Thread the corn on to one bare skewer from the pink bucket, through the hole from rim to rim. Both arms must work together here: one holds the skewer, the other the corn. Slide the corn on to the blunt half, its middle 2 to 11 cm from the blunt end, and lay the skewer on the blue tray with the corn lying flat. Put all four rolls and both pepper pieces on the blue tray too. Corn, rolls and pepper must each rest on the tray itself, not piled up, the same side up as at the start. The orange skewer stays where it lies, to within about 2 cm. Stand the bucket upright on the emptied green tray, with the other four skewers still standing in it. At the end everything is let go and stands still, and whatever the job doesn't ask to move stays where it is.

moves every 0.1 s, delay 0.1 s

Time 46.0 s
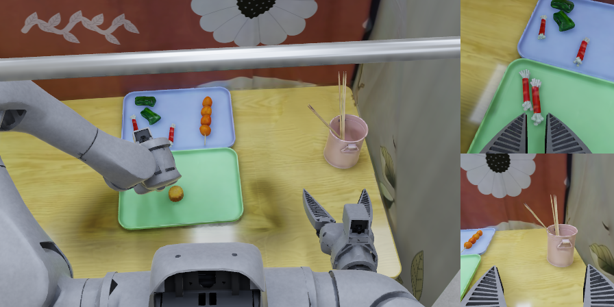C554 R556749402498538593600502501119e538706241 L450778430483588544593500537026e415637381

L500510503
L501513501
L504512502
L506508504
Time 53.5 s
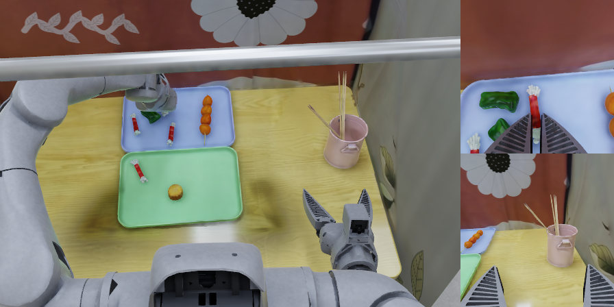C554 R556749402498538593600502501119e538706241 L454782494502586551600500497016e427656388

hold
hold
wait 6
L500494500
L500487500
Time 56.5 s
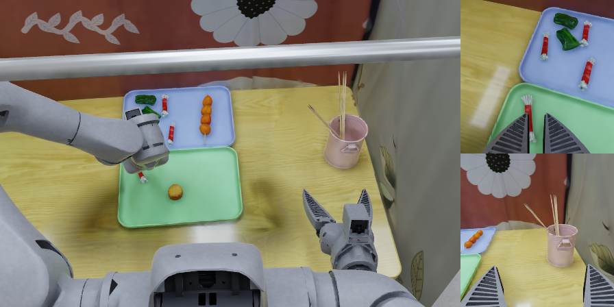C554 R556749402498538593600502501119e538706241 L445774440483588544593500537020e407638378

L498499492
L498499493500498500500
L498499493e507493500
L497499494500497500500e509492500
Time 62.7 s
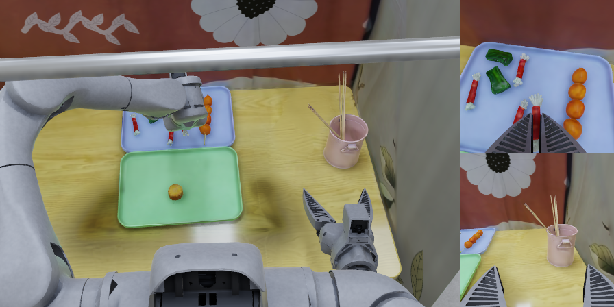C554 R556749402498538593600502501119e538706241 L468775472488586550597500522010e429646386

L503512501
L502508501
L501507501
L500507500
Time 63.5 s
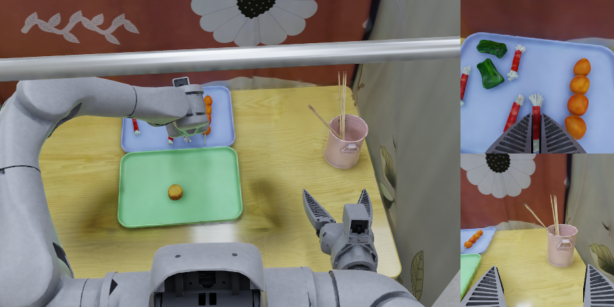C554 R556749402498538593600502501119e538706241 L469781472489586550598500522010e430651388

L500502501501500500514
L499500502501500500509
hold
hold
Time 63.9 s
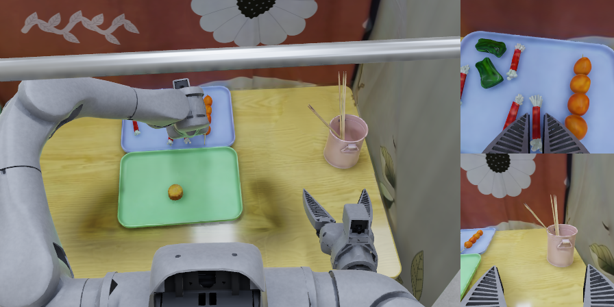C554 R556749402498538593600502501119e538707241 L469782472489586550598500522019e430651388

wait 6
R503500506500501500494 L500493500
R507501512500502500494 L500486500
R512500523500505500484 L499479496500504500500
R517501531500507500487 L500476491500507499500
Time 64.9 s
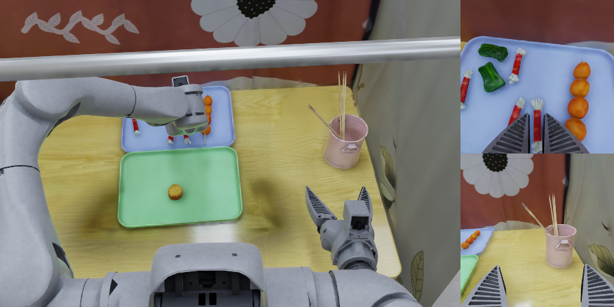C554 R558750407502539592600502498103e538713246 L469778472490585551598500520019e428649387

R512498526500505500500e506536529 L499481493500506500500
R512498527500504500484e507535532 L497490492500508500510
R515499531500505500483 L497496488500512500510
R516499533501506500494 L496498485500513500506
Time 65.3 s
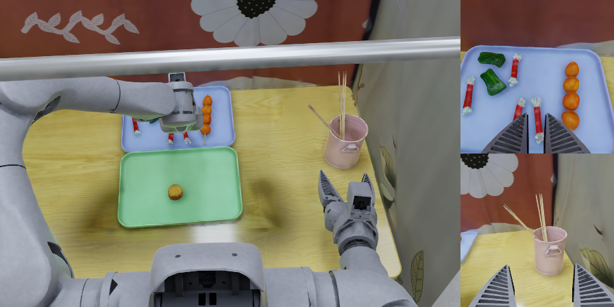C554 R564751418509540591599502490080e538727259 L468773469497585552600500507027e422643384

R517498534501506500484 L497498485500513500500
R517499534500507500484 L497499485499512499500
R517498533500507500495 L497499486500512499500
R516498534500506500484 L496499486500512500500
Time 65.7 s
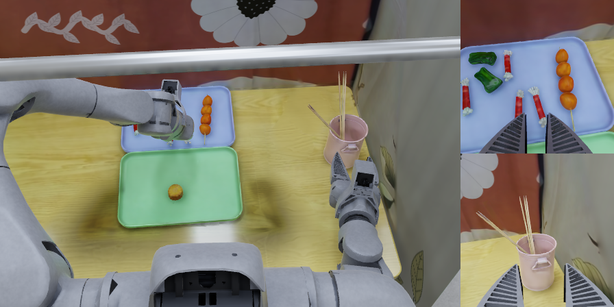C554 R572752430517540590598501480063e537739277 L467773464507585553599499488027e414639381

R517499535500506500483 L497499485500512500500
R517499533500506500494 L497499486500512500500
R517499533500507500482e501510544 L497500484500514500500
R518499534500507500481e501508544 L496499483500515500500
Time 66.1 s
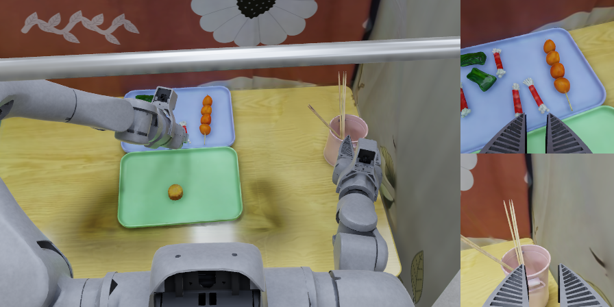C554 R578753443526541587596501471033e535745295 L466773458517584551595499469027e408637378

R513498526500504500494 L496499487500511500500e482499490
R509497518500503500500 L496499486500512500510e480500489
R509499515500503500500 L496501480499516499510
R506499510 L493501478499518499506
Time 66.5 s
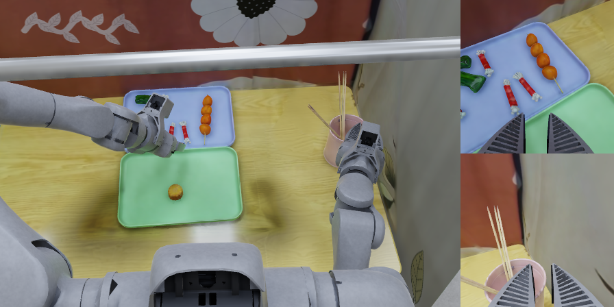C554 R582753452529542586594501467026e535746305 L465774451528584546586499450036e401636374

R504499503 L494499481501518500500
R503500500 L494499481501517500500
R502500500 L495499480500517500500
R502500500 L494499481500518500500
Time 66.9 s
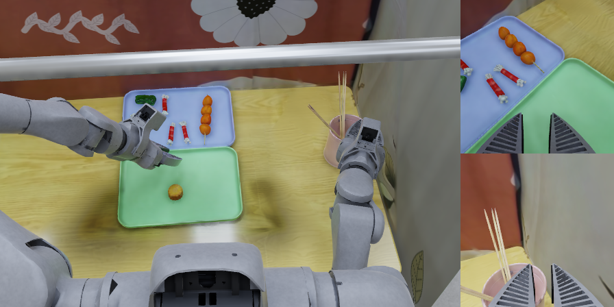C554 R583752453530542586594501467026e536746308 L464774442541583538569499428037e395635369

R502500500e506501498 L493499483501518500500e482506488
Re507501498 L494498485501517499509e480509488
L492501482500516499509
L492502482500517500505
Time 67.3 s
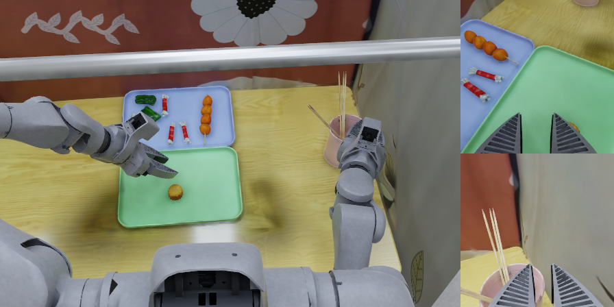C554 R583752453530542586594501466026e537747308 L461774433550583525547499412044e390637366

L495499485501516499500
L497498493501509499500e489508493
L497499494501507499500e488510493
L495503489500508500500
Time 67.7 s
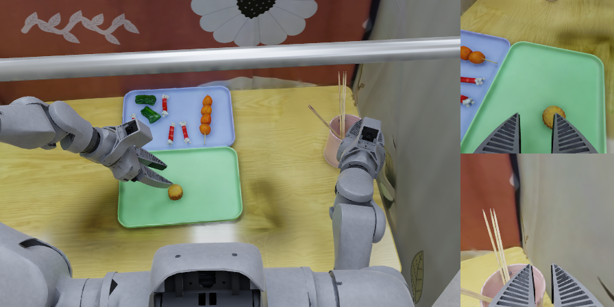C554 R583752453530541586594501466026e537747308 L460774428554582517530500405045e387639364

L497501491500508500500
L498500494500507500500
L498500497500504500500e494506497
L498500497500504500500e493507496
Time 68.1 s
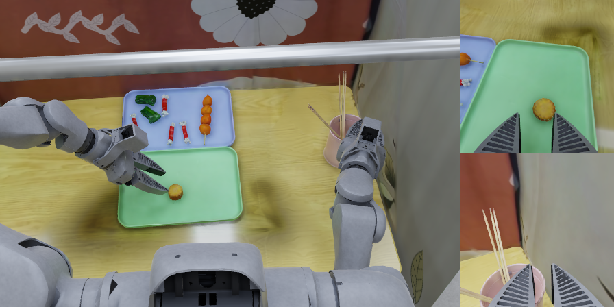C554 R583752453530542586594501466026e537747308 L459774425556582511520500402045e386641364

Re506501498 L497502495500504500500
Re506501498 L497502495500504500500
L499499496501505499500
L499499498501504499500
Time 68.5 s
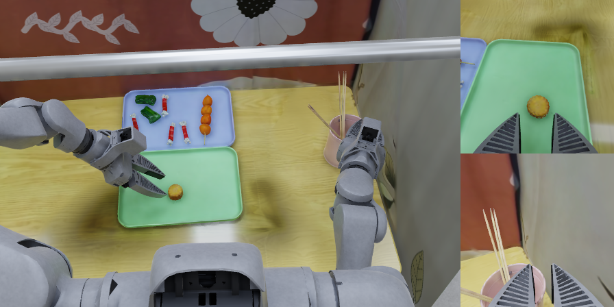C554 R583752453530542586594501466026e538747307 L459774423557582508513500401045e385642363

hold
hold
hold
hold
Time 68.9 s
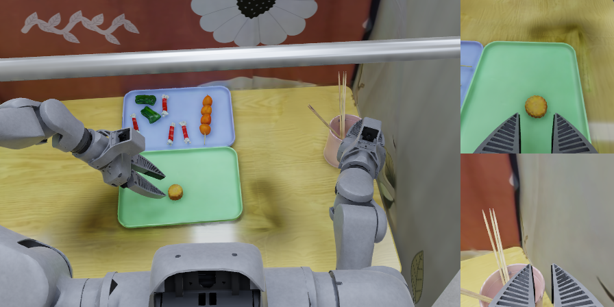C554 R583752453530542586594501466026e538747307 L458774422557582507511501401045e385643363

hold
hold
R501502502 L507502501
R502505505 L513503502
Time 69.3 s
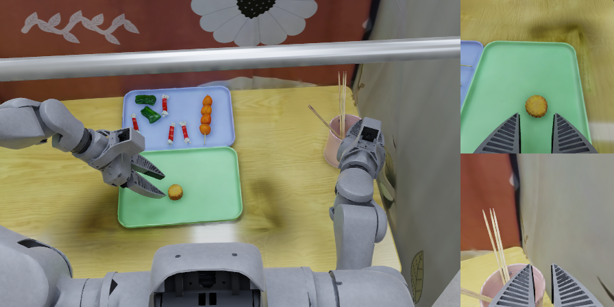C554 R584753453530542586594501466026e539747308 L459775422557582507511501401045e385643364

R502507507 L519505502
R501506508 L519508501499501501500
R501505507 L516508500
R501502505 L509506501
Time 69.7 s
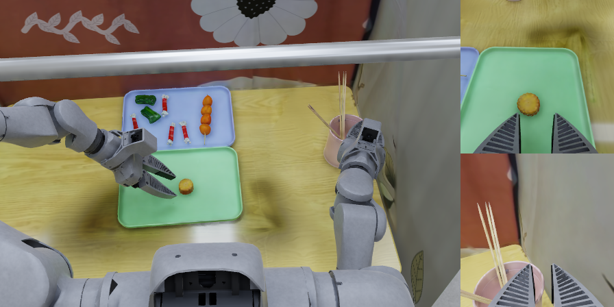C554 R585757455531542585594501466026e539747308 L466777423557582506510501400045e388644367

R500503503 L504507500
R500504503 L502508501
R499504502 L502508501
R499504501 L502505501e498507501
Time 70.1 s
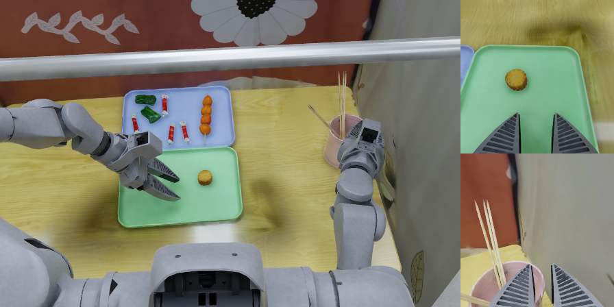C554 R585758456531542586594501466026e539747308 L467780423556582506510500401045e390645369

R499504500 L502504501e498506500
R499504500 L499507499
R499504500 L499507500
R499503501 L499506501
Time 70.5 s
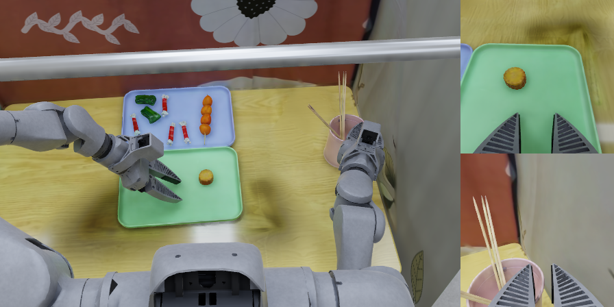C554 R585759456531542586594501466026e540747307 L467782423557582506510500401045e390647370

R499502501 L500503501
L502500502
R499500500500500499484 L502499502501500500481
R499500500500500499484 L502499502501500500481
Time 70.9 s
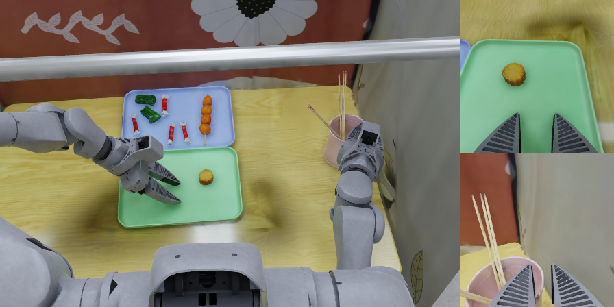C554 R585760456531541586594501466015e540747307 L467783423557582506511500401034e390648370

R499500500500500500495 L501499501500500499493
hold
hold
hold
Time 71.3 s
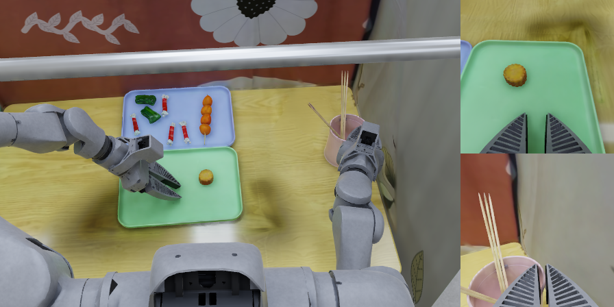C554 R585760456531541586594501466009e539747307 L467783424557582506511500401025e390648370

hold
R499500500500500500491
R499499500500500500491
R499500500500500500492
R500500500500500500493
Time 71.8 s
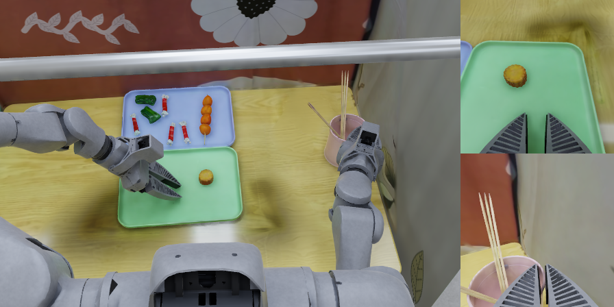C554 R585760456531541586594501466009e539747307 L467783424557582506511500401025e391648371

R500500500500500500493
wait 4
L505495502500502500511
L509490505500504500511
L518486512500506501517
L525485517500508501513
L525492518500509501506
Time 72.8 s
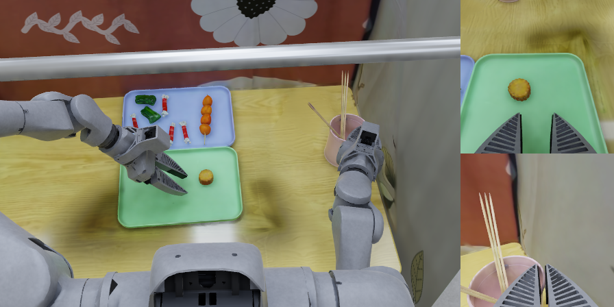C554 R585760456531541586594501466009e539747307 L474777428557582502502501400046e395647374

L522499516500508500500
L516502510500505500500
L514506506499503500500
L514507506499503500500
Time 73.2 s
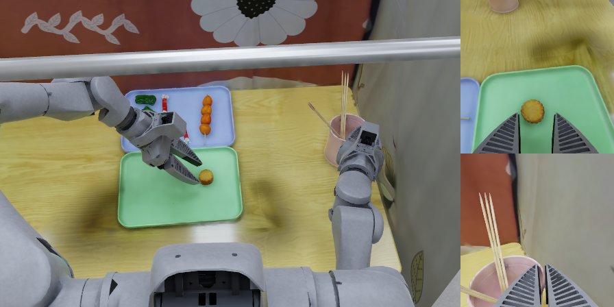C554 R585760456531541586594501466008e539747307 L481776434557582497494501400046e404649380

L511507504
L508508500e503509503
L506508499e500508502
L501511498
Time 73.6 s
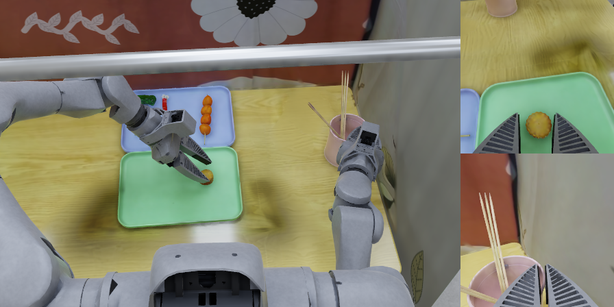C554 R585760456531541586594501466008e539747307 L486779435558581496492501400046e407652382

L500508499
L501506500
L501507500
L501507500
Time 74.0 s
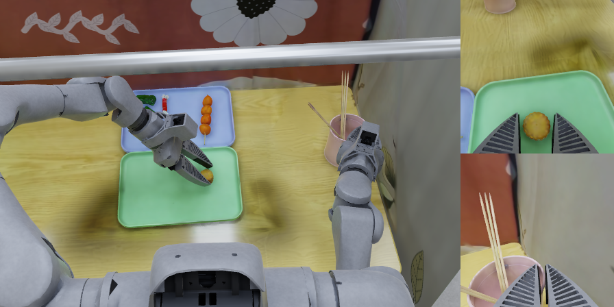C554 R585760456531541586594501466008e539747307 L486781434558581495492500400046e408654382

L501507500
L500505501
L499503501
L499502501501500501480
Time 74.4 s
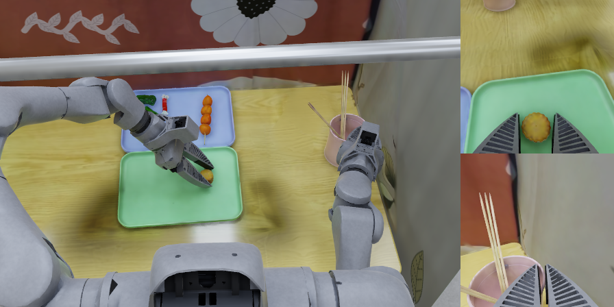C554 R585760456531541586594501466008e539747307 L487782434558582495492500400046e408655383

L500501500500500501480
L499501500500500501488
L499501500500500500489
L499501500500500500489
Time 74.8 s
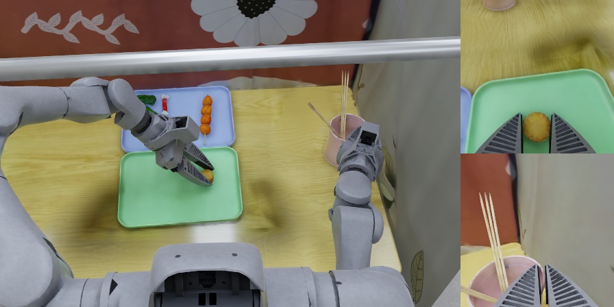C554 R585760456531541586594501466008e539747307 L487782435557582496492500400039e408654383

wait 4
R500495500 L500493500
R500491500 L500485500
R497482501 L495469501
R494475501501498500493 L490458503500498500490
R484480501501496500493 L483460507500496500490
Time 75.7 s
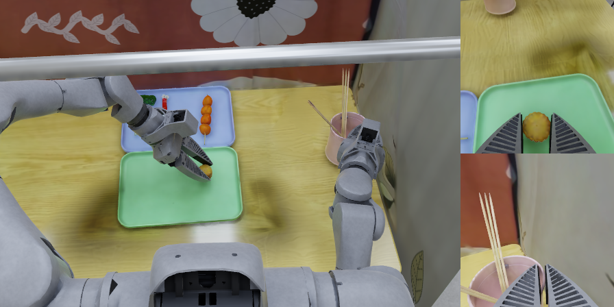C554 R584755455530542586594501466008e539747308 L485772435557582496492501400039e405649380

R478490500500494500493 L478467508500496500490
R475495499500493500493 L477470508500495500490e479488484
R483497499500496500493 L486479505500496499490e484494488
R482500498500495500493 L484481505500497499490
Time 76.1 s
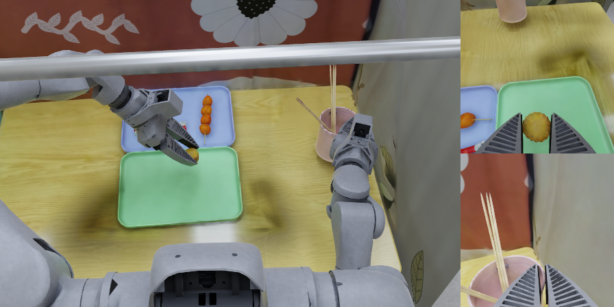C554 R576752455524541588596500473008e540747308 L477761438557582500498501400039e399642375

R477500497500494500493 L480476505500497500490
R473500497500493500493 L477471508500496500490
R482500499500495501493 L485480505
R482500498500495500493 L485480505500497500490
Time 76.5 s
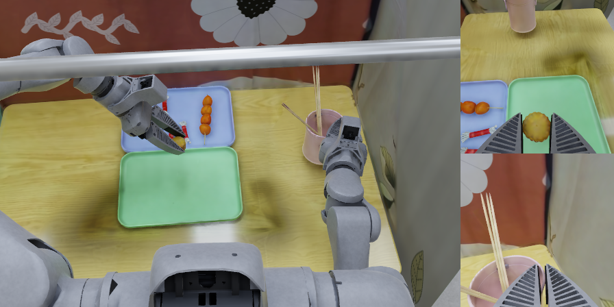C554 R567752454517542589598501481008e542747305 L470752440557582501501501400039e394638370

R476500498500494500493 L480476506500496500490
R473500497500493500493 L477471508500495499490e485494484
R483500498500495500493 L485480505500497499490e489498489
R482500498500495500493 L484481506500497500490
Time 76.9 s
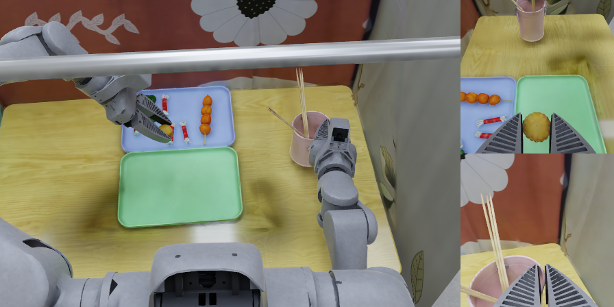C554 R559752453511542590599500488008e543747303 L462744442558582504506501400039e391635366

R476499498500494501493 L480476506500496500490
R472499498500493501493 L476471509500495500490
R482500498500495500493e510500495 L483481506500497500490
R482501498500495500493e511500495 L484480506500497500490
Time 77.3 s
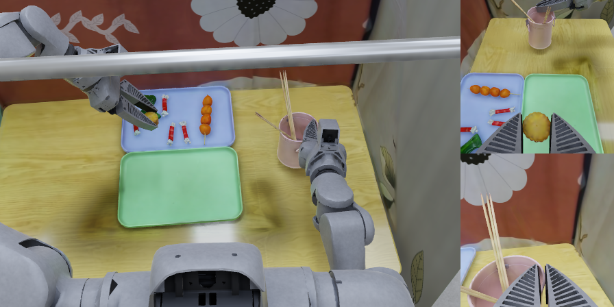C554 R550752453503542591600501496008e545747302 L455734445557582507511500401039e388633362

R478499498501495499493 L480476505500496500490
R473499497501493500493 L476472508500496500490
R484499498500496500493 L484481506
R481499498500495500493 L484481506501497500490
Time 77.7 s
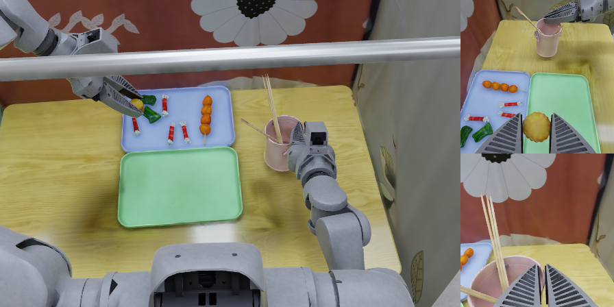C554 R541752452497542591600501503008e548747300 L447726447557582508515500401039e387630359

R473499498500493500493 L480475506500496500490e495495491
R473498498501493500493 L479474507500496500490
R470497498501492500493 L485481506500497500490
R465498498500491500493 L488485504500498500490
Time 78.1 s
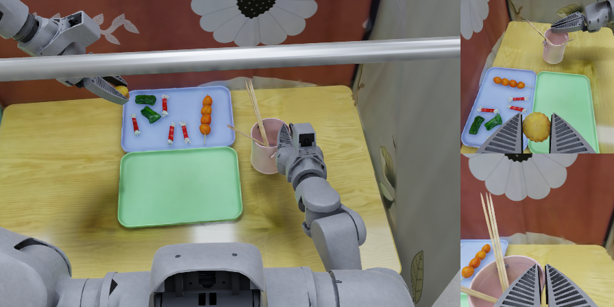C554 R531752450488542590599500513008e549747300 L440718449556582511519500402039e386629357

R474498499500493500493 L493489503
R475498499500493500493 L498494502
R467499497500491500493 L500497500
R474499498500493501493 L501498500
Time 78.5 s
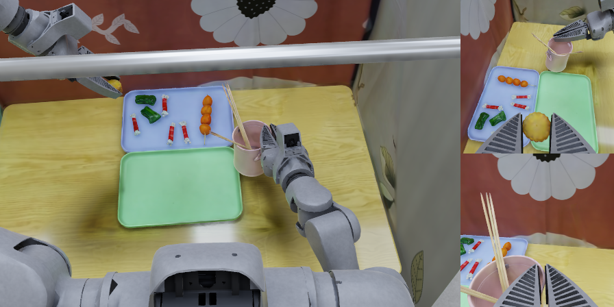C554 R518752449478542588597500524008e552748302 L438715450556582511520500402039e387628357

R475498499501494500493
R467498498501492500493e510500509 Le504493499
R475497499501493500493e510500509 Le505492499
R477497500501494500493 L502495502
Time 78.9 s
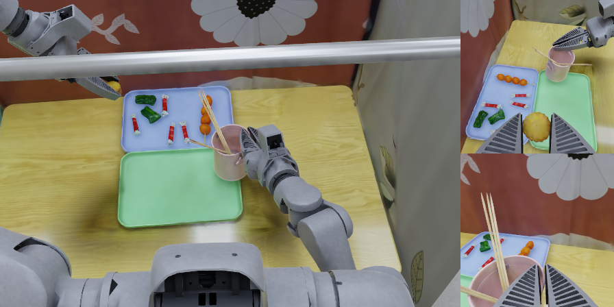C554 R508753448470542586594501533008e554748304 L438715450556582511520500402039e387627357

R470497499500492500493
R476497500500494500493
R482500500501495500493
R483503499501495500493
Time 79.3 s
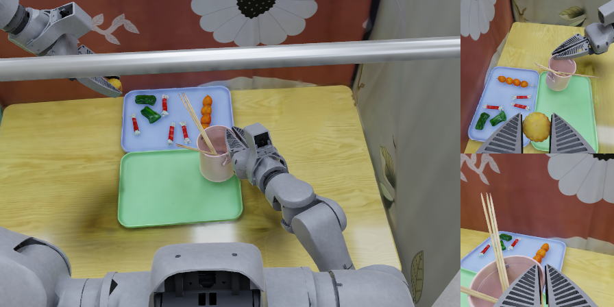C554 R497753447462542583591501541008e555748307 L438715450556582511520500402039e388627357

R485503500500496500493
R490500501 Le504493499
R495502501 Le505493500
R497506500e509499498 L501497501
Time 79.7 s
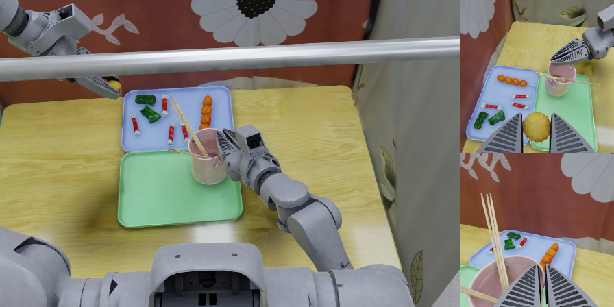C554 R493754447459542581589501545008e556748308 L438715450556582511520500402039e389626357

R499506500e510499498
R500506500
R499505500
R499506500
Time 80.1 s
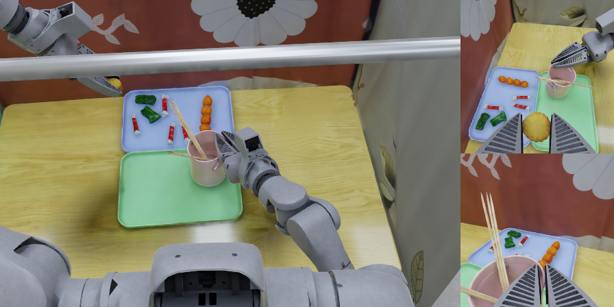C554 R493757447459542581589501545008e558748308 L437715450556582512520500402039e389625357

R500506500
R500504500 Le505494500
R500502500501499500515 Le504494500
R500500500501499500515 L500497502
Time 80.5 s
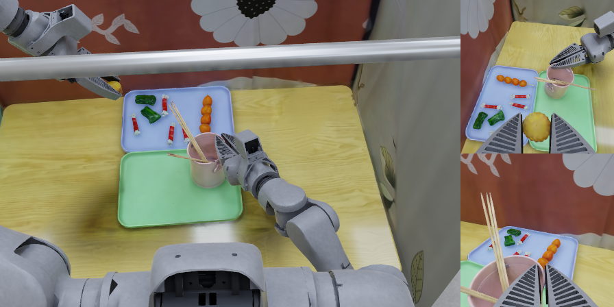C554 R493758447459541581589501545009e559748307 L438715449556582511520500402039e390624357

R501501500500500500512
L498502500
L498502500
hold
